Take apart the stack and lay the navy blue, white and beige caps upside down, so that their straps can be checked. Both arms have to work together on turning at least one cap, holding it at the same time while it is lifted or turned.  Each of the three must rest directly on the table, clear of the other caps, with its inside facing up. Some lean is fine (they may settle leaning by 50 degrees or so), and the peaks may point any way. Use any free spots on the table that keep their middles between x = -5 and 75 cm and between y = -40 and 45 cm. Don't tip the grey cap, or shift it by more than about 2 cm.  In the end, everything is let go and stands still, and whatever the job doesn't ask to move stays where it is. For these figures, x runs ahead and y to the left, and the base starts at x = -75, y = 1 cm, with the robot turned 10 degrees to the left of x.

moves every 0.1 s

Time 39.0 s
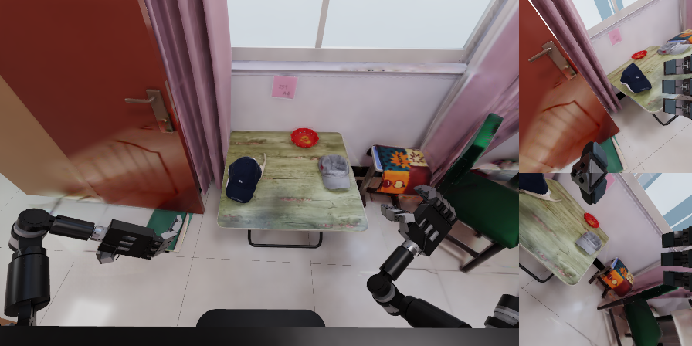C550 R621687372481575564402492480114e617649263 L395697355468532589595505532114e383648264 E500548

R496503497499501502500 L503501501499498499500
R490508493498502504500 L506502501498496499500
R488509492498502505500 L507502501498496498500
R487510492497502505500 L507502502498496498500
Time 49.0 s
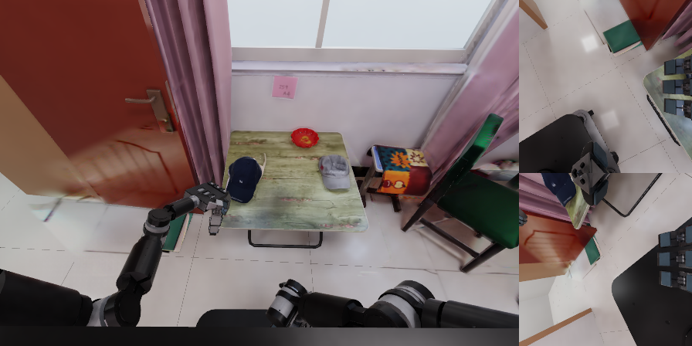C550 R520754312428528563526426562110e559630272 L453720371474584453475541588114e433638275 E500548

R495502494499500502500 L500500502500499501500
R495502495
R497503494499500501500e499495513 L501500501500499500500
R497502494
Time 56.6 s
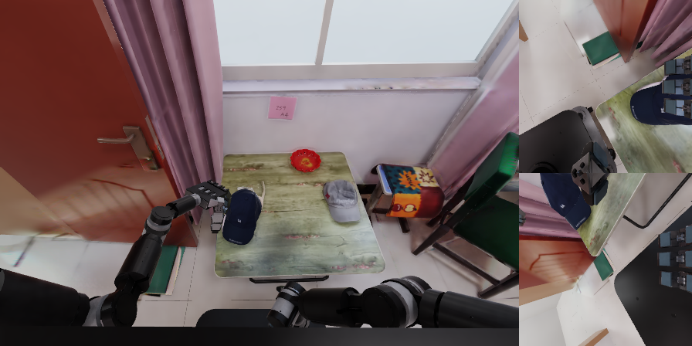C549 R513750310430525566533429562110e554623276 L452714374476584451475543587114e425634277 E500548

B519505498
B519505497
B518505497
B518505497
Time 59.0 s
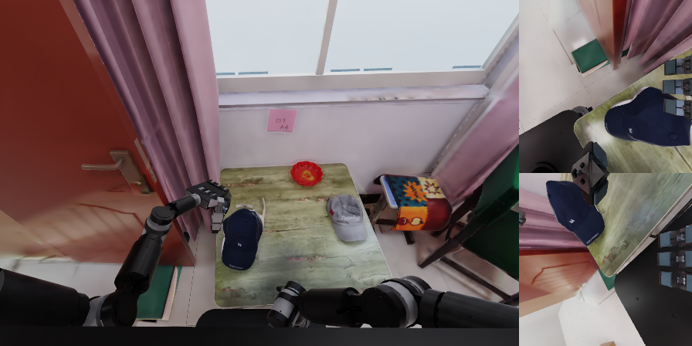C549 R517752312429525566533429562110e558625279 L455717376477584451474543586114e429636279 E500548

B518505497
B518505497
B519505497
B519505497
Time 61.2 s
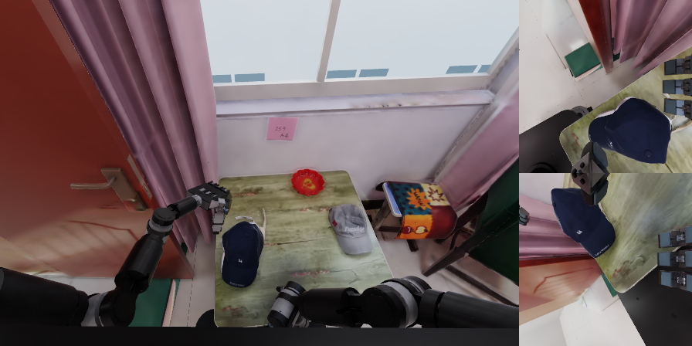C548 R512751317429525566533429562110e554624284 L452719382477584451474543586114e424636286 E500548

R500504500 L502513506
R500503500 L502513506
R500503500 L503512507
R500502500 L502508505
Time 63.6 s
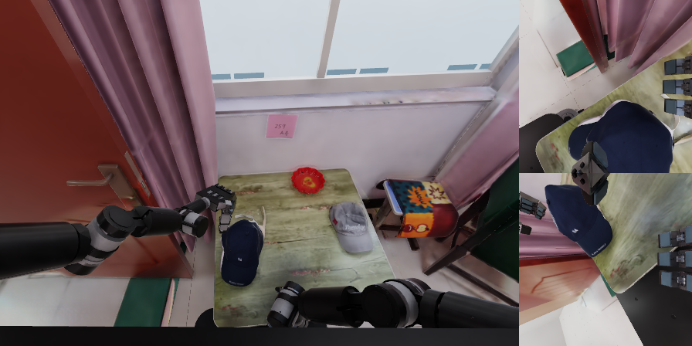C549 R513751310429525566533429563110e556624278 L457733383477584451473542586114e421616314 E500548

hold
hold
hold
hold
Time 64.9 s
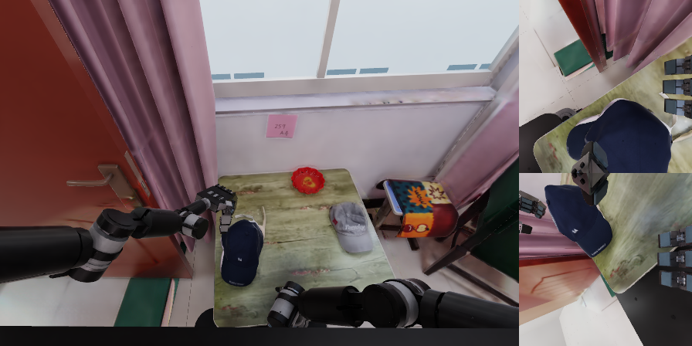C549 R513751310429525566533429563110e556624278 L458734383477585453474541587114e421617313 E500548

hold
hold
hold
hold
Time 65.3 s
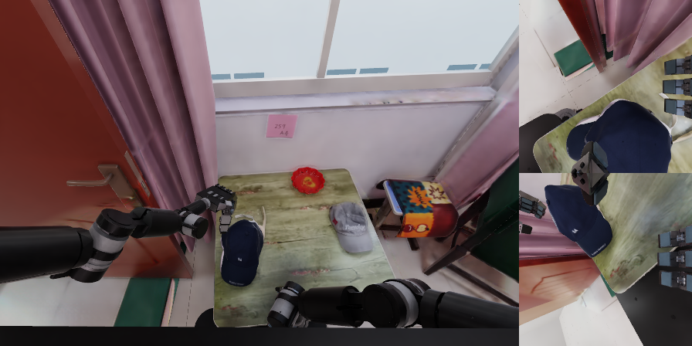C549 R513751310429525566533429563110e556624278 L457734383477585453474541587114e421617313 E500548

hold
hold
hold
hold
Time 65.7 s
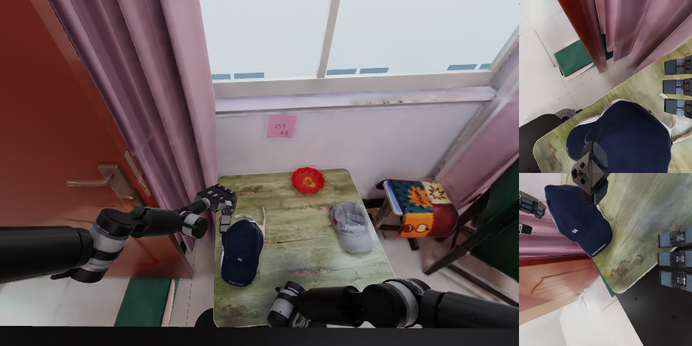C549 R513751310429525566533429563110e556624278 L457734384477585453474541587114e421617313 E500548

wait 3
Re510504506
Re511508494
Re511508494
Re511508494
Re511508494
Re511508494
Re501501500
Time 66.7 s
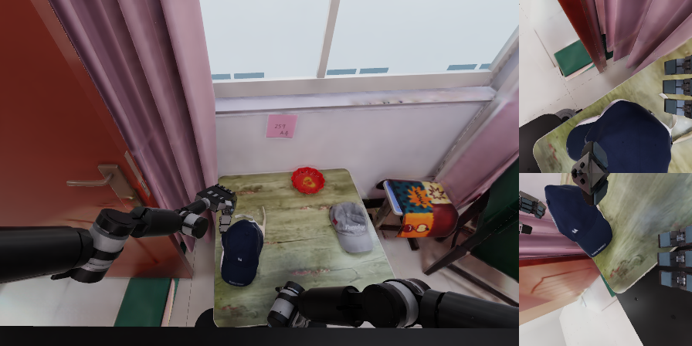C549 R513751310429525566533429563110e556624278 L457734384477585453474541587114e421617313 E500548

R500501501e501503496
R501501501500500501500e502506489
R502501502500501501500e503509482
R506501502500502502500e506512475
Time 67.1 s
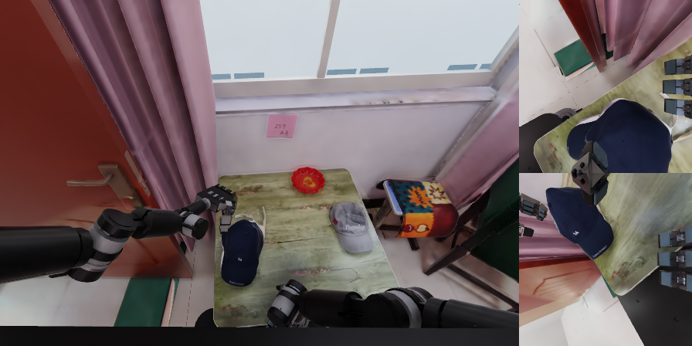C549 R514751312429524566535430562110e557626273 L458734383477585453474542587114e421617313 E500548

R512501499e506511473
R518501498500502500500e505509473
R522499498500503500500e506508472
R527498496499503500500e507507471
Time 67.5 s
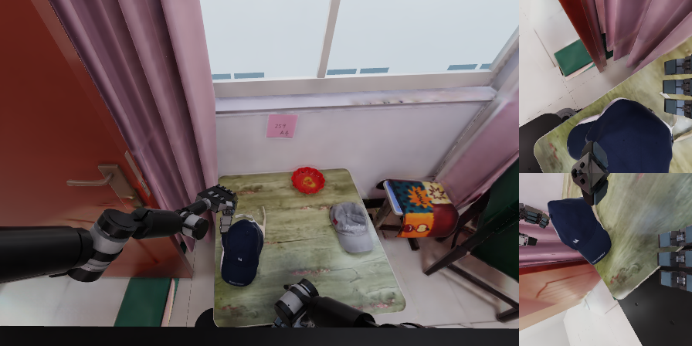C549 R522750312430523568537430561110e559630261 L458734383477585453474542587114e422617313 E500548

R531497496499503499500e507506472
R533496494499503499500e507504473
R532495494500503499500e506502476
R529496493500502498500e505501479
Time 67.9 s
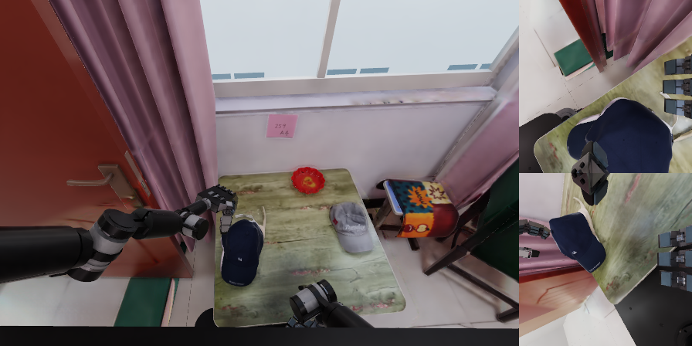C549 R535748310433524570538429560110e562632250 L458734383477585453474542587114e422617312 E500548

R523497493e504501485
R515498496499501499500e503500492
R507500498e502500497
R502501499
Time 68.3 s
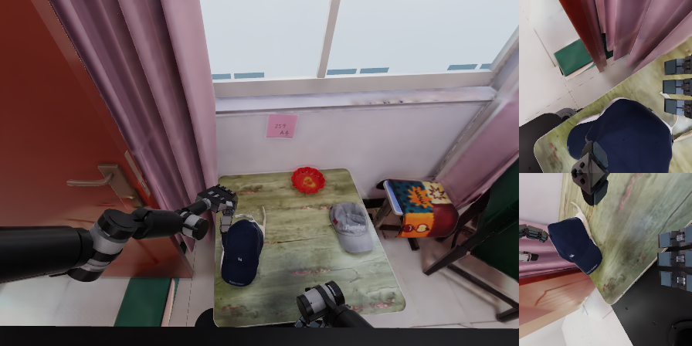C549 R539747308434525571538430560110e562632247 L458734383477585453474542587114e422617312 E500548

R502500500
R502500500
R502501499
R502501499
hold
L501505501
L501510502
L501512501
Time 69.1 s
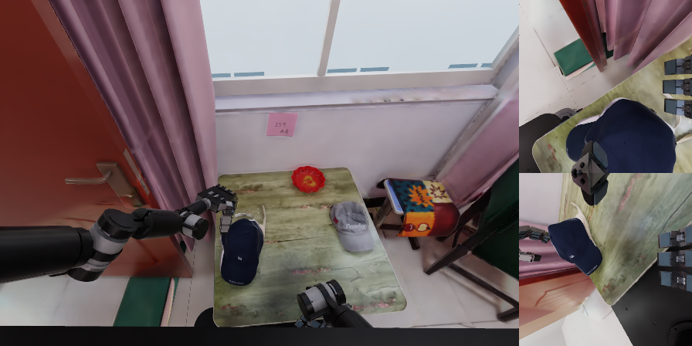C549 R537746309435525571538430560110e559632245 L456735384477585452475542587114e420618314 E500548

L501511501
R500498500 L501510501
R500496500 L501508501
R501496500 L501506501
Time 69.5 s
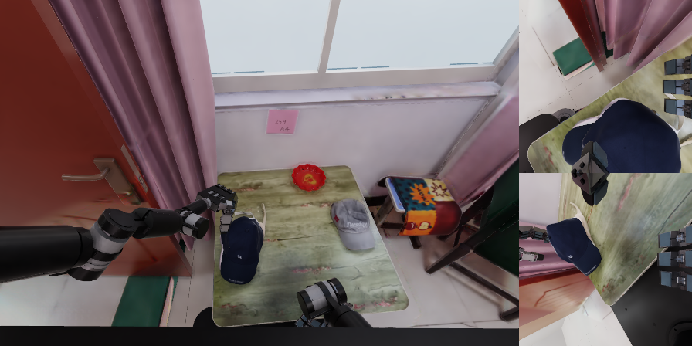C549 R542739310435525572538430560110e563628245 L461731385477585452475542587114e424615315 E500548

R501496500 L501506501
R500496500 L500506501
R500496500 L501506501
R501496500 L501506501
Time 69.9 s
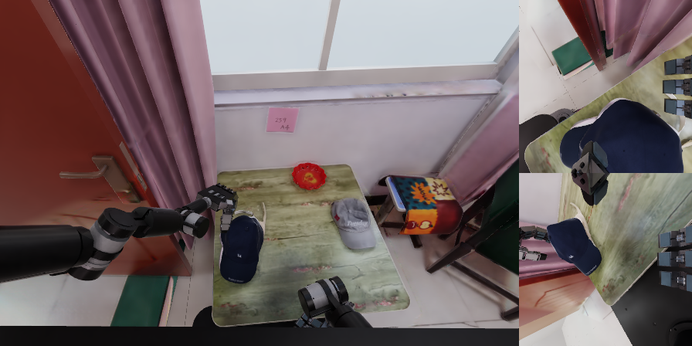C549 R541739309434525571538430560110e561630242 L459733384477585452474542587114e423617313 E500548

R500497500 L500505500
R500497500 L500504500
R500497500 L501504500
L501504501
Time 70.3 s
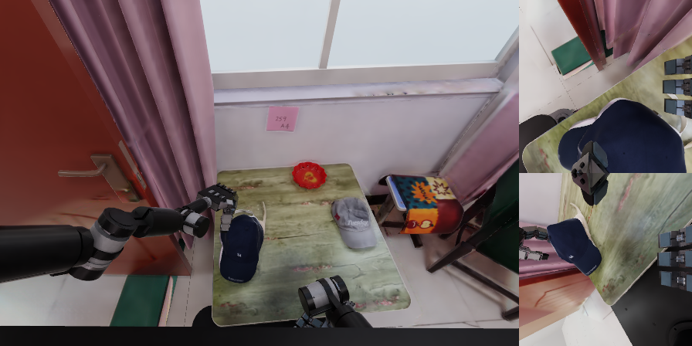C549 R542738308434525571538430560110e562630240 L461734382478585452473542587114e425618311 E500548

L501504501
L500503500
L500503500
L500503501
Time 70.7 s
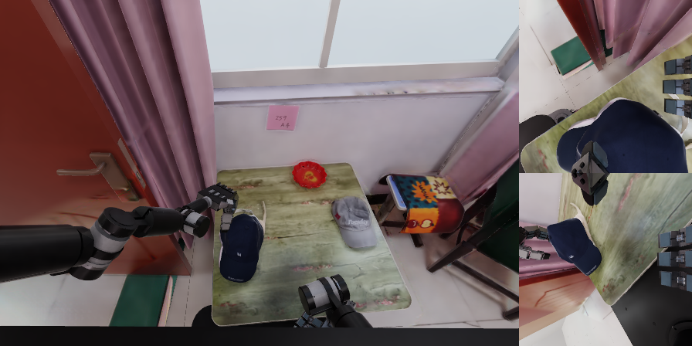C549 R542736308434525571538430560110e562630239 L461734383478585452473542587114e425618311 E500548

L501503500
L501503500
L500503501
L500503500
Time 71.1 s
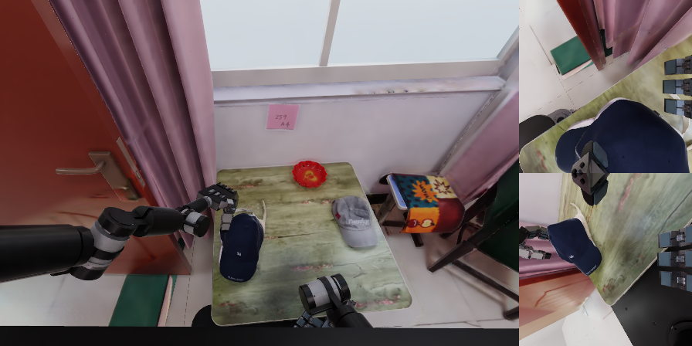C549 R545733305434525571538430560110e564627236 L464732381477585452474542587114e428616310 E500548

L500502500
L501503500
L501503500
L501502500
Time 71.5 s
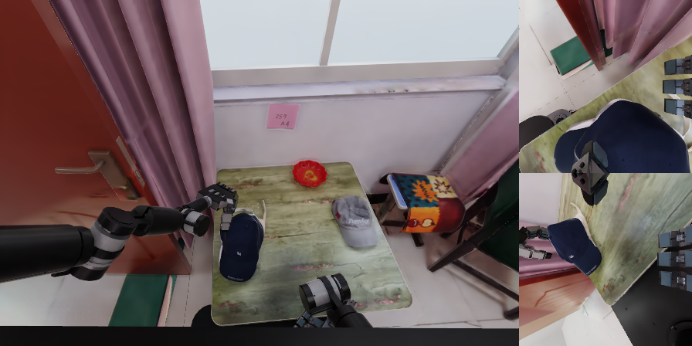C549 R545733305434525571538430560110e564627236 L464732381477585452473542587114e428616310 E500548

L500501500
hold
hold
hold
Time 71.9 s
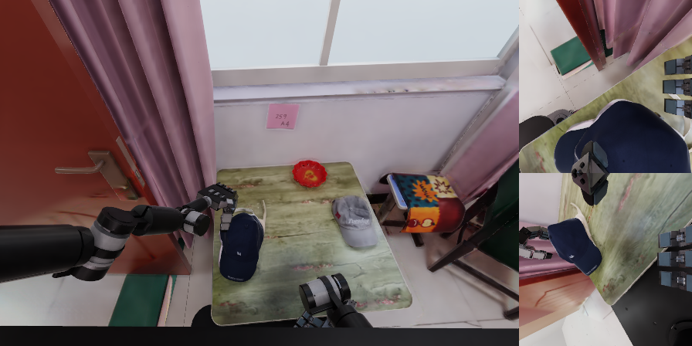C549 R545732305434525571538430560110e564627236 L464732381477585452473542587114e428616310 E500548

hold
L501501496
L501501492
L501499489
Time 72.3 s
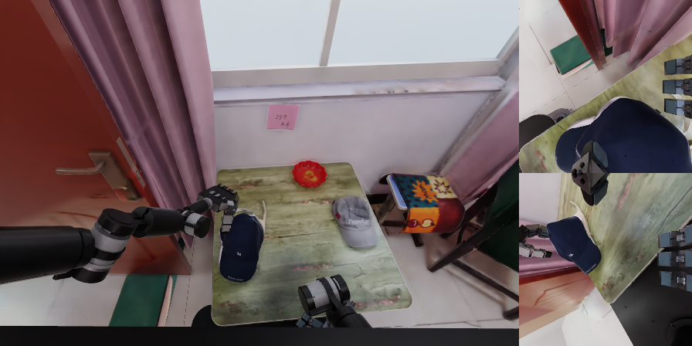C549 R545733304434526570537430561110e564627236 L465733379477585452474542587114e428616309 E500548

L500499487
L500499492
L500500492
R500504500 L500500488
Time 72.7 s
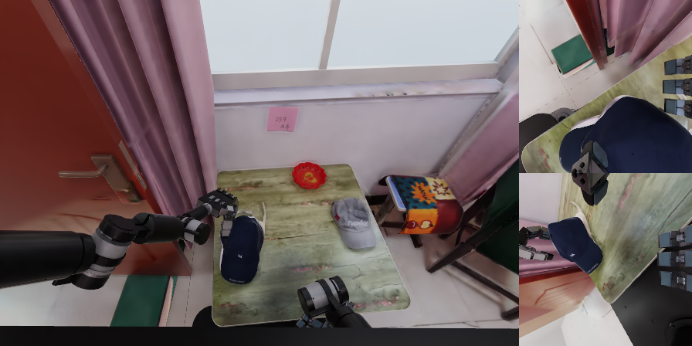C549 R540736308434526570537430561110e560628241 L460736379479585452473542587114e424619310 E500548

R500503500 L501499487
R500503500 L500502485501502503500e483486513
R500502500e506489510 L499502485e472478527
L505495488499497497500e477485515
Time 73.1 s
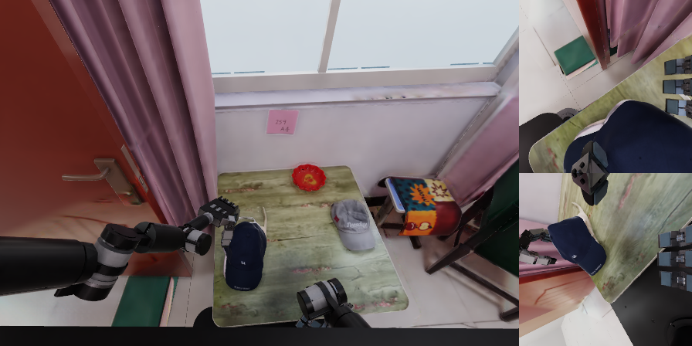C549 R541738309434526571537430560110e562627244 L462739375475585453475541588114e427619309 E500548

R501502501 L501497490499497498500
R500504499 L500499494
R500505499 L500500493
R500506500 L500500491e497497498
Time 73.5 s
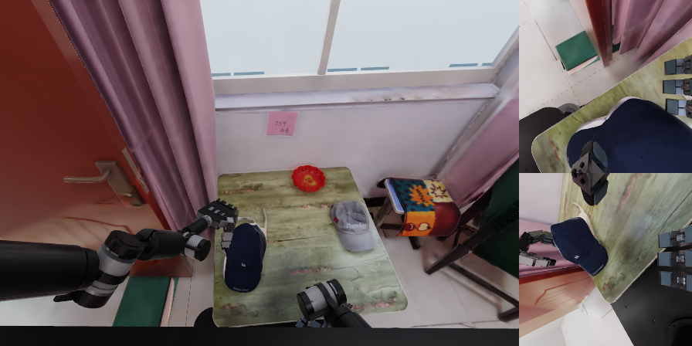C549 R542743307434526570537430561110e564630243 L462744369476585453474541587114e429623304 E500548

R500504500 L499501490e484493510
L502498492
L500499494
R500503499 L500499494
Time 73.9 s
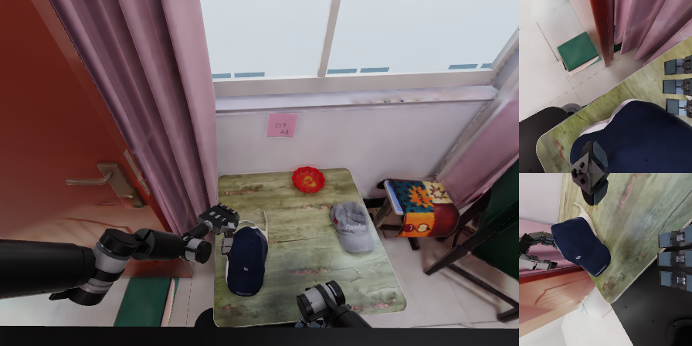C549 R537745308434526571537430561110e559632246 L458746367476585453474541587114e420624306 E500548

R500503500 L500499494
R501502500 L500500497
L500500497
R500502500 L500500496
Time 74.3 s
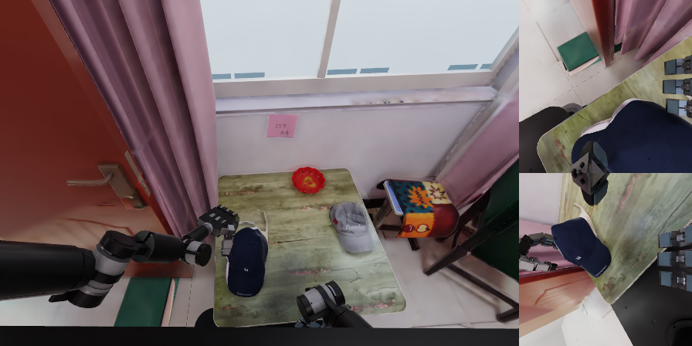C549 R539747308434526570537430561110e562632246 L460746365476585453473541587114e423624304 E500548

L500500495
L500500496
L500500496
L500500496
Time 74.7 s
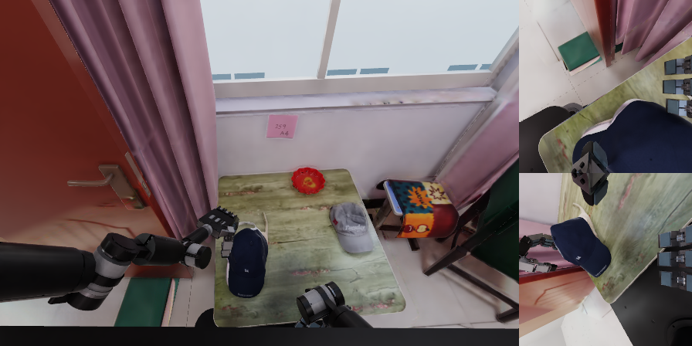C549 R539747308434526570537430561110e563632247 L459747364477585453473541587114e423625303 E500548

L500500497
L500500497
L500500496e497498501
L500500495e493497505
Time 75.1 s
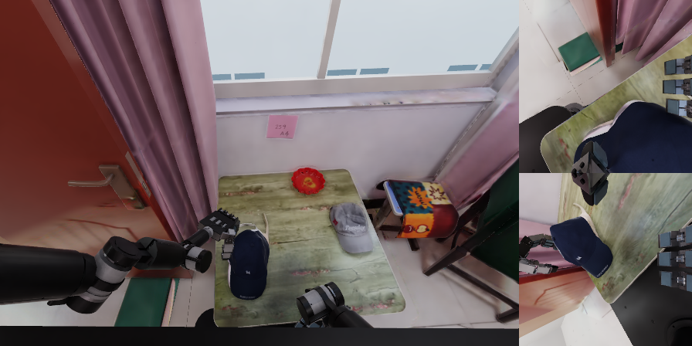C549 R539748308434526570537430561110e563632247 L460748362475585454474540588114e424626301 E500548

L500498499
L500500498
L500500497
L500500497
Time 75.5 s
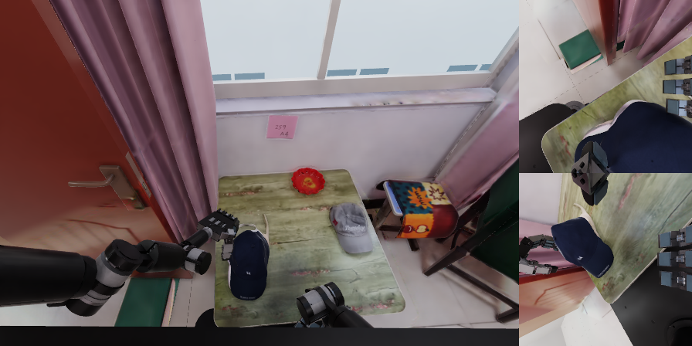C549 R539748308434526570537430561110e563632247 L460748361477585453473541587114e425626299 E500548

L500501496e494498504
L500500497e493498506
L496501497e497499501
L497500499
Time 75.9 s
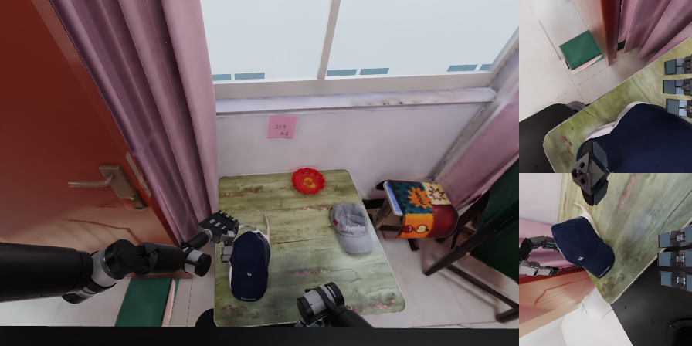C549 R539749308434526570537430561110e563632248 L460749360477585453473541587114e424626299 E500548

hold
Le503501496
Le504502495
hold
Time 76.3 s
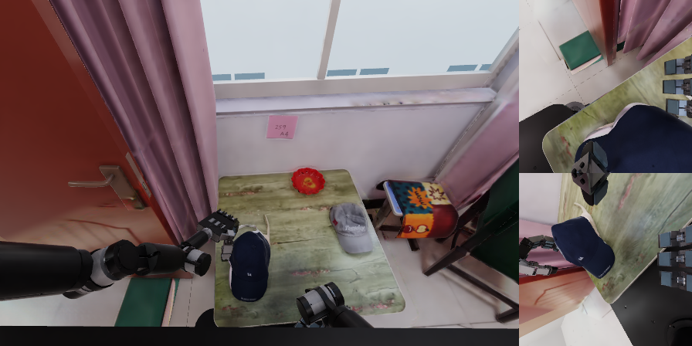C549 R539749308434526570537430561110e563632248 L460748360477585453473541587114e424626299 E500548

hold
hold
hold
hold
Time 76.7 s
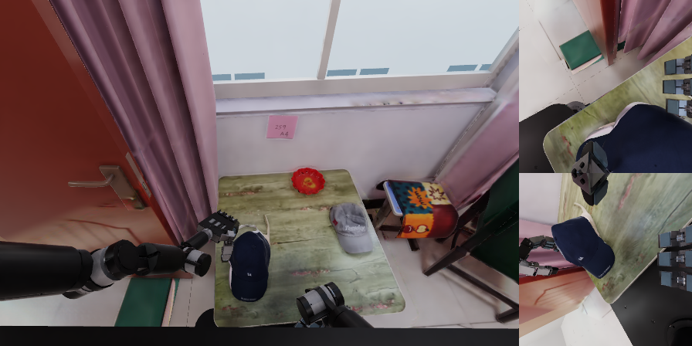C549 R539749308434526570537430561110e563632248 L460749360477585453473541587114e424626299 E500548

hold
hold
L501501498e502502495
L503503493e505506485
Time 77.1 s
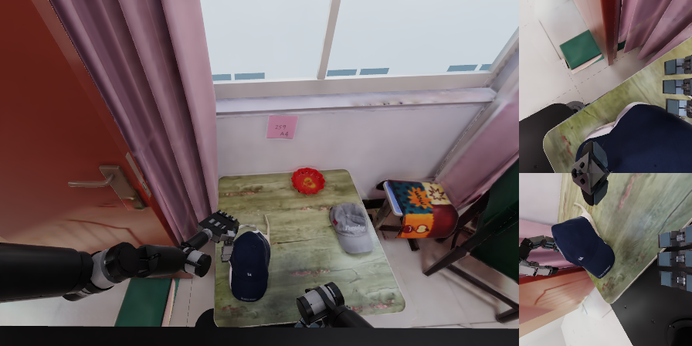C549 R539749308434526570537430561110e563632248 L460749359477585453473541587114e425627296 E500548

L506505486500501500500e509510476
L509504480499502500500e512512466
L510502476e513512458
L511499475e512509458
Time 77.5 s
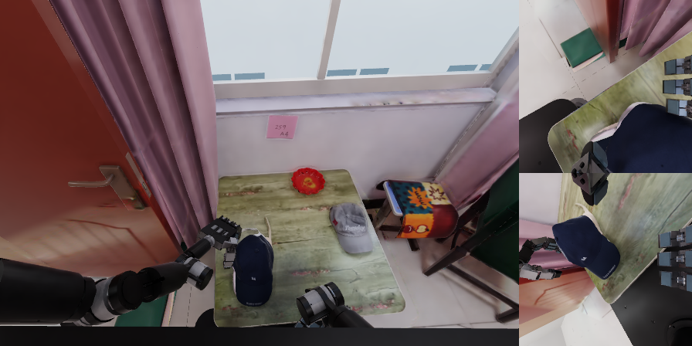C549 R542750309433526569536430561110e566633249 L465751353477585453473541587114e432633283 E500548

L512496477e511506462
L509495482500499500500e508503469
L506496488e505502480
L503498495e502500492
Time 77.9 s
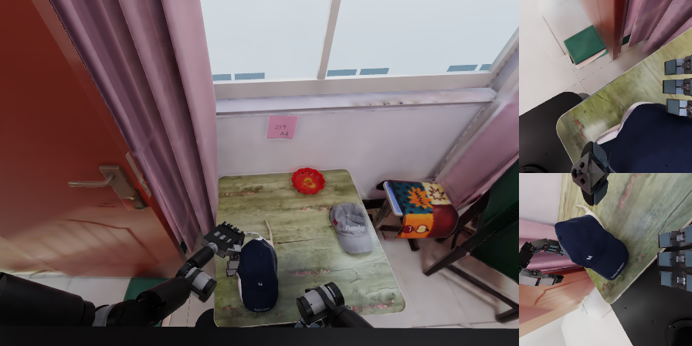C549 R542750309433526569536430561110e566633249 L468749346477585452472541587114e436635272 E500548

hold
hold
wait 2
R499500499500501500500 L499493501
R497500499500502500500 L498488501
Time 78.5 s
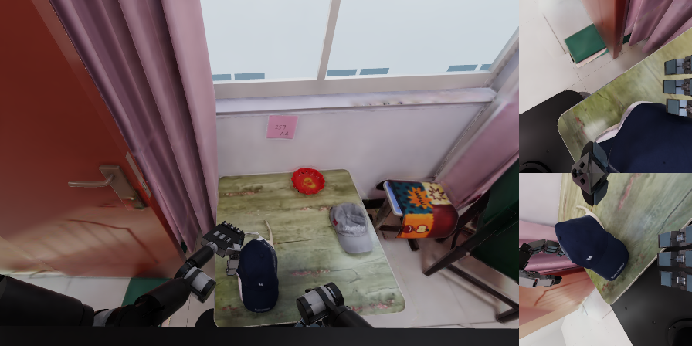C549 R542750309434526570537430561110e566633249 L469747346478585452472542586114e435635269 E500548

R496500499500502500500 L497487501
R496500499500502500500 L497487501
R497500499500502500500e505503499 L497487501
R496500498500503500500e505503498 L497487501
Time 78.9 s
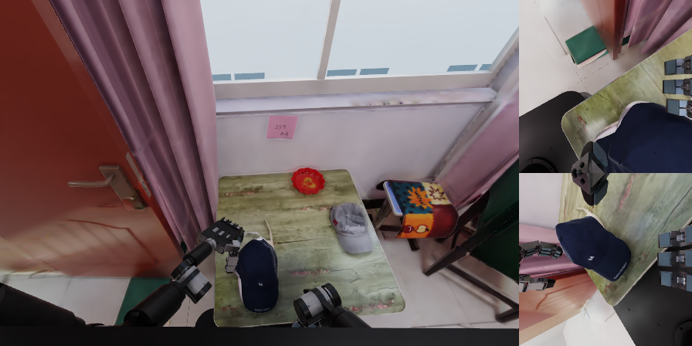C549 R540750309436525573540430559110e567634249 L468741347478585451472542586114e431638263 E500548

R497500498 L497489501
R497500499500502500500 L499489500
R497500499 L501487500
R497500499500502500500 L502487501
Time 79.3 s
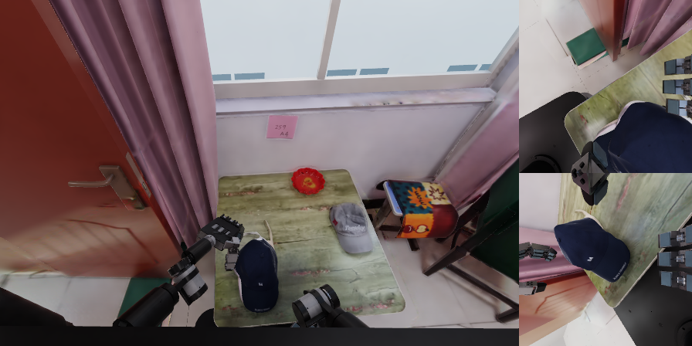C549 R540750308439526575541430558110e567634250 L469736347478585452472542586114e423641260 E500548

R497500499 L501488501
R496500499500502500500 L502487501
R496500499500503500500 L502487501
R497500499 L501489501
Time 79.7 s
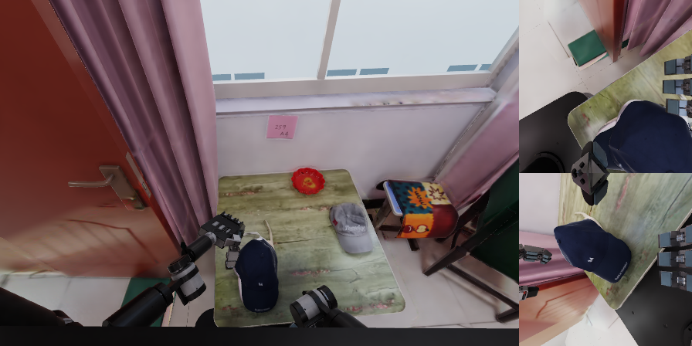C549 R538751308441526577543430557110e566633250 L469731347477584452472542586114e415643260 E500548

R497500499500502500500 L504489501500501500500
R496500499 L507488502500502500500
R496500499500502500500 L507488502
R497500499500503500500 L507488502500502500500e496500505
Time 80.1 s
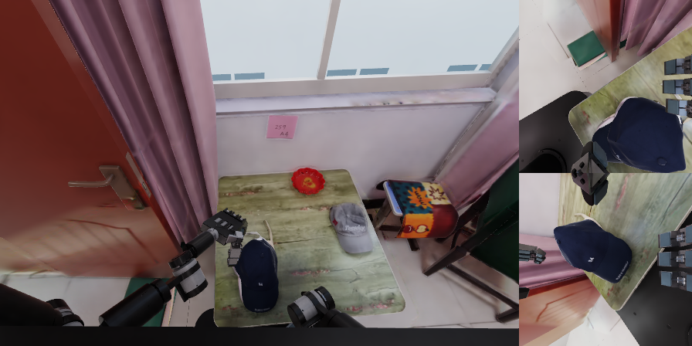C549 R537751308444526579545430555110e566633251 L472726347476584452474542587114e411644263 E500548

R496500499 L508488502
R496500499500502500500 L508489502500502499500
R497499499 L506491502
R497499499500502500500 L506494503500504500500
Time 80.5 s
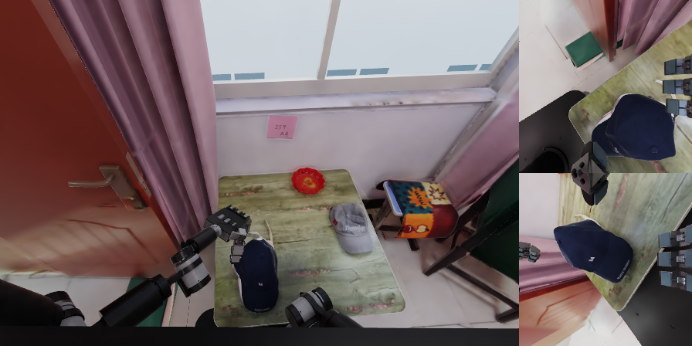C549 R535751307446526580546430554110e565633251 L475722348475585453477542588114e410644265 E500548

R496500499500503500500 L508496503500505500500
R496500499500503500500 L508496504500505500500
R496500499 L507496504500505501500e489497521
R496500499500502500500 L506497504500504500500e489496521
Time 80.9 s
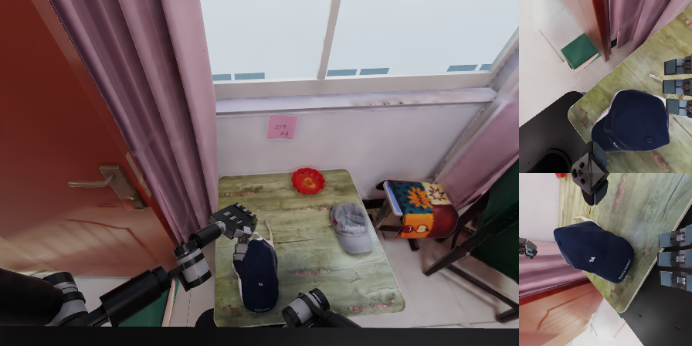C549 R534751307449526582548430553110e564632252 L479720349472585454484542589114e406643272 E500548

R497500499 L504497504500504501500
R497500499500501500500e502502499 L504497503500504501500
R499500500 L503498502
R499499500500501501500 L503499502500502500500
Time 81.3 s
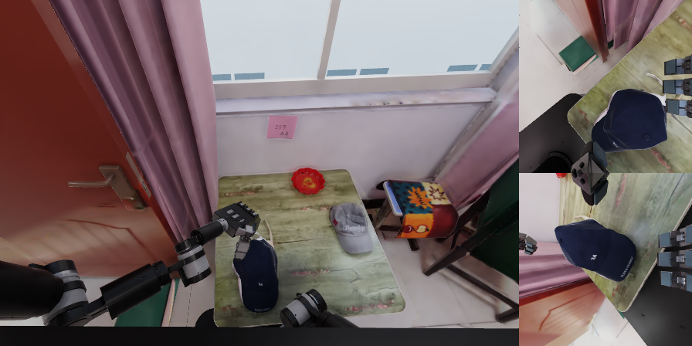C549 R532751307450525583550430551110e564633252 L480720350469584456488542590114e404641278 E500548

R499500499500502500500 L503499502500503500500e492495515
R498500499 L503498502e491495517
R498500499 L502498503501503501500
R498499500500502500500 L503498503500503500500
